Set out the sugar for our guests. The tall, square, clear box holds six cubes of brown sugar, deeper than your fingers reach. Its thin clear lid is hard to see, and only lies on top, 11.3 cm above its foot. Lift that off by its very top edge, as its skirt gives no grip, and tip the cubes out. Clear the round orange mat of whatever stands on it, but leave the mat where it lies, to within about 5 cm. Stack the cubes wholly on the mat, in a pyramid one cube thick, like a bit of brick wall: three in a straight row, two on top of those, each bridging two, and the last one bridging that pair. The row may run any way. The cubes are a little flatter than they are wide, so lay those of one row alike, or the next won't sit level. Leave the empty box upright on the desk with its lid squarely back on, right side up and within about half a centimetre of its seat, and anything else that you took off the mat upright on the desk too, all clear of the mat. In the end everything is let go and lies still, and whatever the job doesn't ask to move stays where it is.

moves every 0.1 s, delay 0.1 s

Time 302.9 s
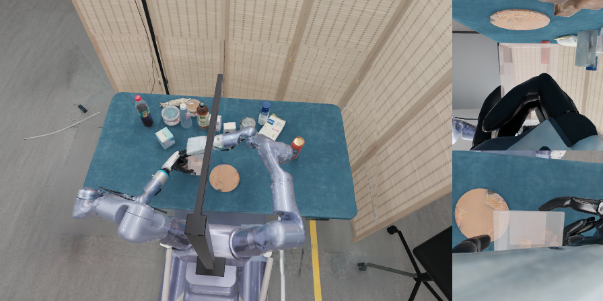C562 R470778386500597477400499497094e545692349 L463790385598518502498500600074e383727318

R499471501
R499465500
R500468501
R500475500
R500479499
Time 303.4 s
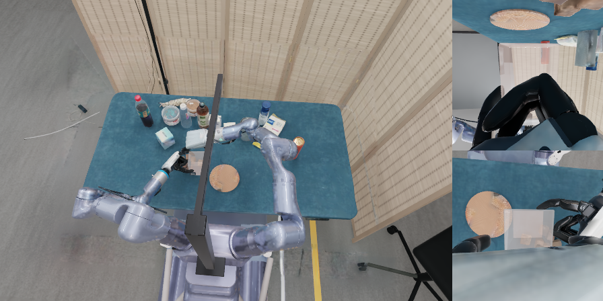C562 R471765386500597477400499497094e546683347 L463790385598518502498500600074e382727317

R507487498 L492496498500498500490
R515496496 L484491495500497500490
R525501494 L472489492500495501490
R531499494 L466488490501493501490
R533499494 L463488490501493501490
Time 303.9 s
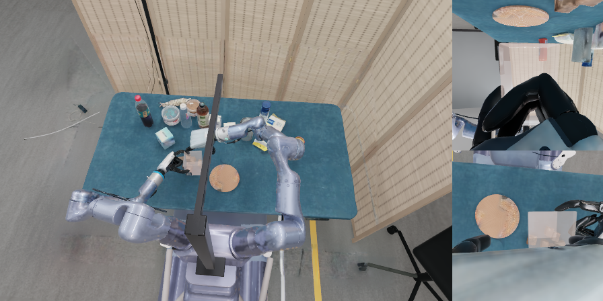C562 R477761384500597478400499496094e551678345 L457786383598517507493500600074e380723314

R521500497 L476493493500495501490
R521500496 L476496493500496501490
R527499494 L470495490500494500490
R535500494 L461496489501493502490
R524500495 L474497492500495501490
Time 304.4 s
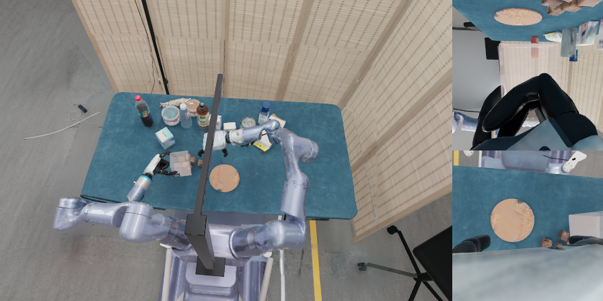C562 R491760381500597478400499497094e560675343 L442783379597516517483500599074e376716305

R523500495 L474499491500496502490
R528499494 L468498490500494501490
R535501494 L461500488500493502490
R523500495 L473500491501496501490
R523500494 L473502491501496501490
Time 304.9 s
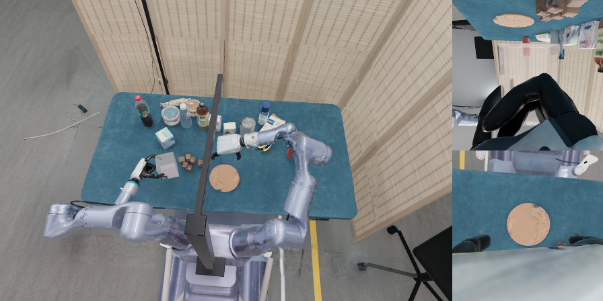C562 R504761378500597477400499497095e568673339 L428781375595516526474500597074e374711299

R528499493 L469503490500494501490
R535501494 L462505488500493502490
R523500495 L474503491500495502490
R523500495 L475507491500495502490
R528499494 L471511490500494500490
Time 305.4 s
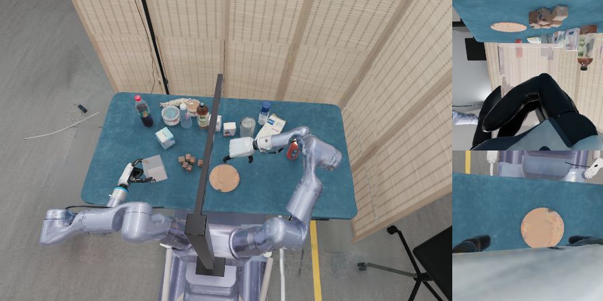C562 R517761374500597477400499497095e574673336 L414783371592517534465499594074e374710294

R536500494 L465515488500493501490
R524500496 L478510492500495501490
R523500495 L481515493501495501490
R528499494 L479522493501494500490
R535500493 L476529491500493500490
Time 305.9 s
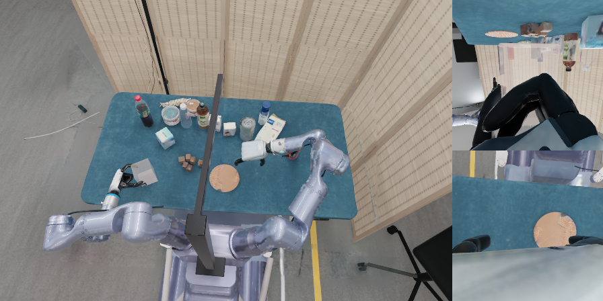C562 R530760371500597477400499497095e580673333 L401790367588517543456499590074e375715290

R523500495 L485519494500496500490
R524500495 L489518495500497500490
R531499494 L488521496501497500490
R535501493 L489524496500496501490
R527500494 L495520498
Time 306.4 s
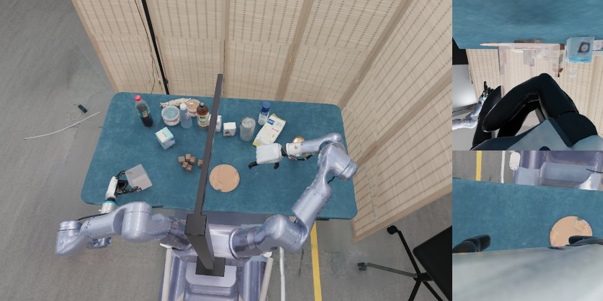C562 R545760368500597477400499497095e585675330 L393801365585517550449499586074e378725289

R521500495 L498517499
R511500496 L499513500
R504500498 L501509500
L500504500500500500531
L500501500500500500531
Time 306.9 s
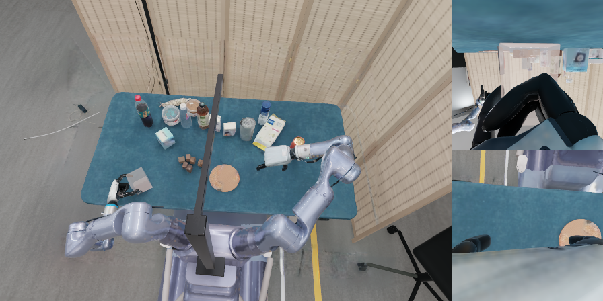C562 R552761366500597477400499497095e588677329 L392808364584517551448499585074e381732289

L499500500500500500523
L499500500500500500506
hold
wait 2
L493495496
L488491492
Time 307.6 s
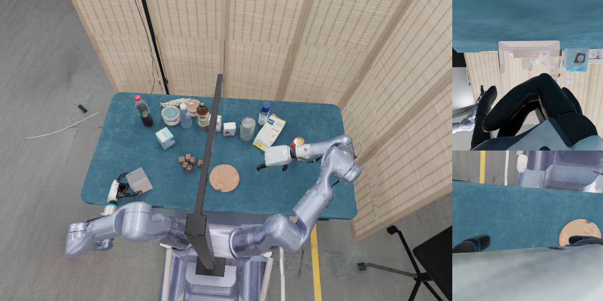C562 R552760366500597477400499497095e588677329 L392808364584516551448499585095e381732289

L485490491
L491494494
L493495495
L493495495
L493495495
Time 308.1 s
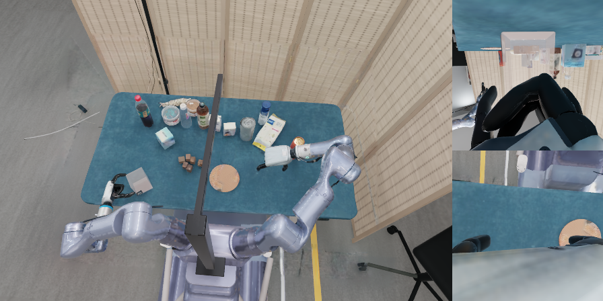C562 R552760366500597477400499497095e588677329 L387804361584516551448499585095e380729288

L494496495
L494497495
L494497496
L494497496
L495497496
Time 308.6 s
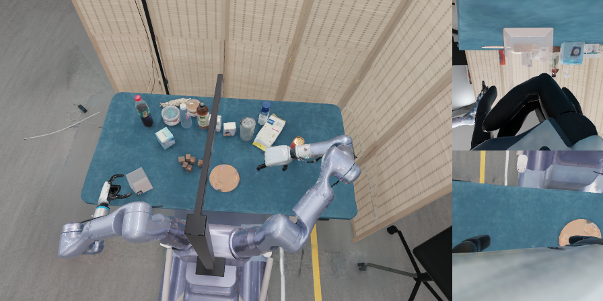C562 R552760366500597477400499497095e588677329 L385802360584516551448499585095e379727287

L496498497
L498499499
hold
hold
R492505502500501500468
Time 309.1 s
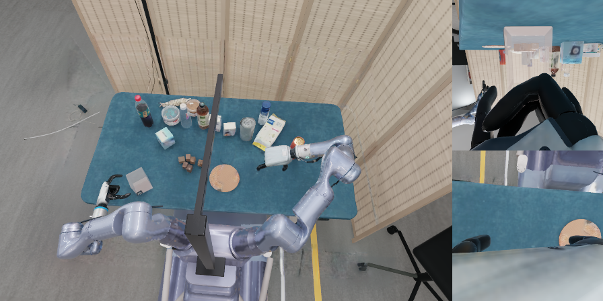C562 R552760366500597477400499497095e587677329 L384802359584516551448499585095e379726287

R484509504501502500468
R473512507502502500484
R468513509503502500500
R465514509503502500500
R478508506
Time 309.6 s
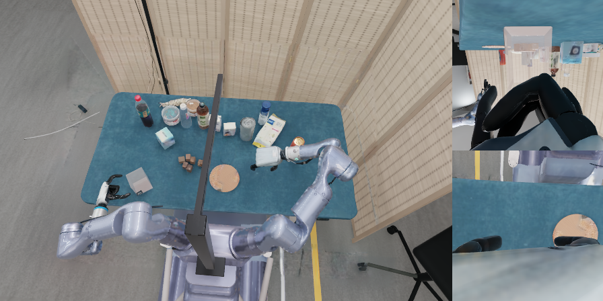C562 R542766368500598479400500500065e585677331 L384802359584517551448499585095e379726287

R478508506501502501500
R472513508502503501500
R464515508502502501500
R476509506
R476509506502502500500
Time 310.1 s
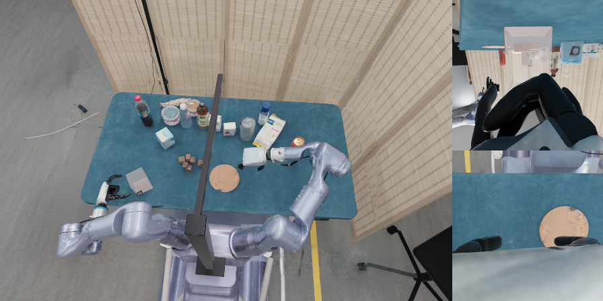C562 R530773372499598482400500504065e582679334 L384802359584517551448499585095e379726287

R471513508503503500500
R464514508502503500500
R476509506
R476509505501501500500
R471513507502502500500
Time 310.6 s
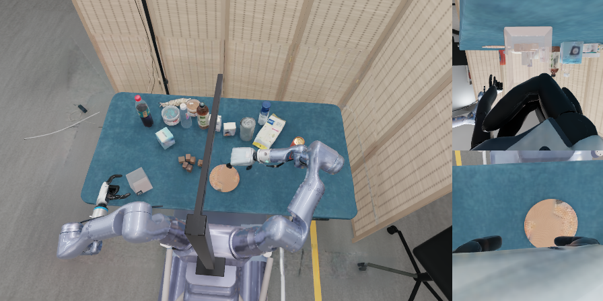C562 R518779376500599485400501508065e579682338 L384802359584517551448499585095e379726287

R464514507502502501500
R476509505
R476509505501502500500
R471512508503503500500
R464514507502503500500
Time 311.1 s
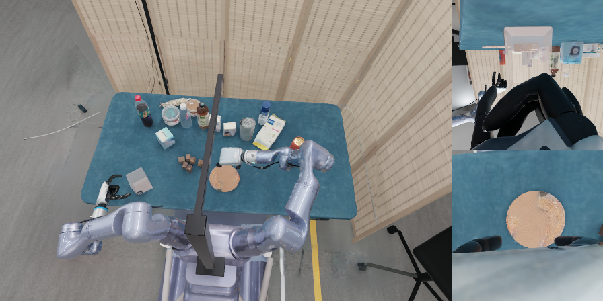C562 R505786380500599489401501511065e575688343 L384802359584517551448499585095e379726287

R477510504
R477509505501502500500
R471512508502502500500
R464515506501503501500
R477509505
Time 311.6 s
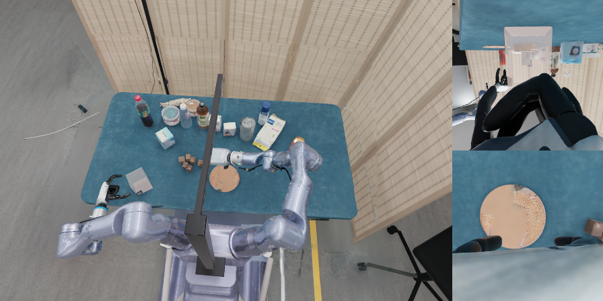C562 R491793383500600492401501515065e569698346 L384802359584517551448499585095e379726287

R477509504500502501500
R472513508502503500500
R464515505502503500500
R477509503
R478510504500502501500
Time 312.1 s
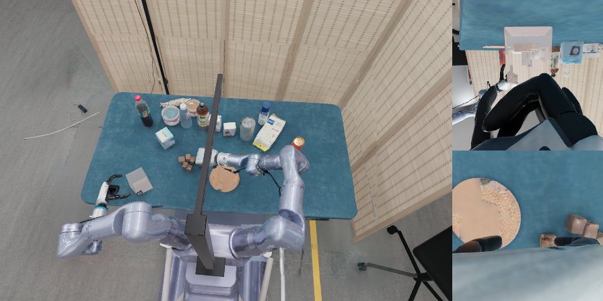C562 R479799387500600495402501519065e562709348 L384802359584517551448499585095e379726287

R471512507502502500500
R464515504501502500500
R476509503
R479508504501502500500
R478509506
